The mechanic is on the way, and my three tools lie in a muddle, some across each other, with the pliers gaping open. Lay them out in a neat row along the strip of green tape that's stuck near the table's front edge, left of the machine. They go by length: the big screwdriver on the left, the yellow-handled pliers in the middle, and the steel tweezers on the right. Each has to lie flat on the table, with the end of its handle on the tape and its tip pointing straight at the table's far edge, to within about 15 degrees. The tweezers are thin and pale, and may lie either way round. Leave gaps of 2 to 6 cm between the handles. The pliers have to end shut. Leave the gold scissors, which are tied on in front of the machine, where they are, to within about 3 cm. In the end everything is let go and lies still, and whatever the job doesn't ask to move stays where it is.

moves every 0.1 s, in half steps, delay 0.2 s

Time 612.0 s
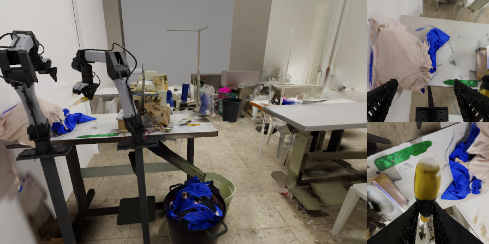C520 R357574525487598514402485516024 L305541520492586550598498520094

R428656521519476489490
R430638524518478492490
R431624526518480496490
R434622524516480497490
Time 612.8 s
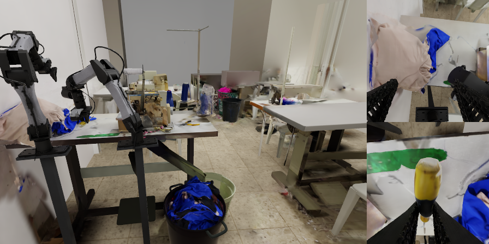C520 R348608522502599516400503494024 L305541520492586550598498520094

R473578518512496501490
R475582518510496502490
R475574518510496502490
R477566517510496502490
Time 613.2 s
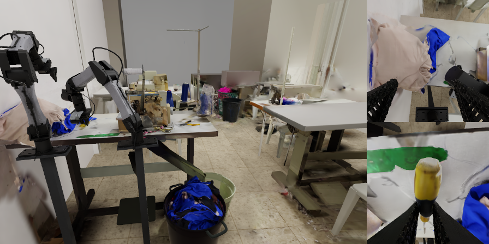C520 R347611523501599517400503493024 L305541520492586550598498520094

R477558517510496502490
R477556517510496502490
R479556516509496500490
R480548513507498501490
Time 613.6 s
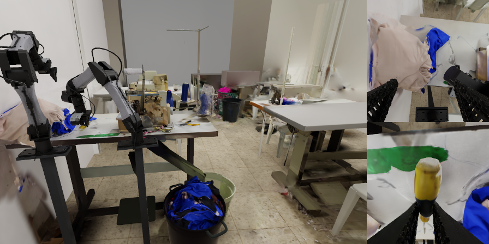C520 R347614523501598517400502493024 L305541520492586550598498520094

R477530512507498506490
R475510513508498509490
R477498512507500510490
R484496507503500507490
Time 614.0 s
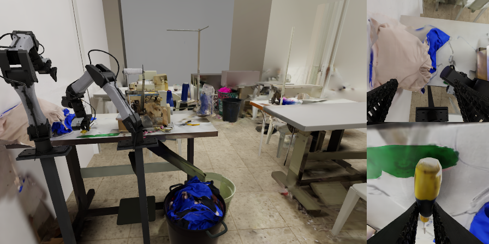C520 R347621524504598519401506491024 L305541520492586550598498520094

R493496503
hold
hold
hold
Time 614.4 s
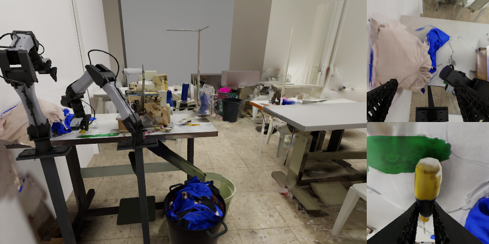C520 R344621525500598521400502491024 L305541520492586550598498520094

R500500500
R500502500
R500502500500500500523
R500502500500500500523
R500502500500500500520
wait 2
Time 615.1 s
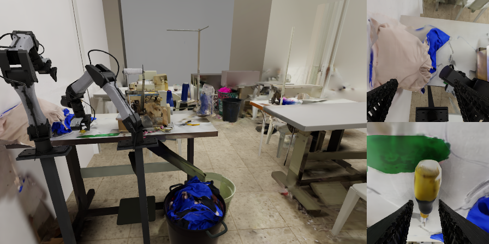C520 R344621525500598521400502491045 L305541520492586550598498520094

hold
R502470495498502501500
R502440490499502503500
R522398501498512510500
R540358511497524519500
R542314525497534532500
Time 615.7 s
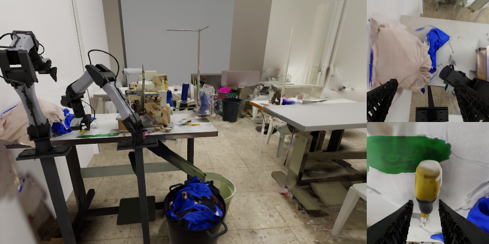C520 R345620525501598521400503491045 L305541520492586550598498520094

R543294534495542537500
R534296533489546540500
R526302524485544541500
R530310518486544543500
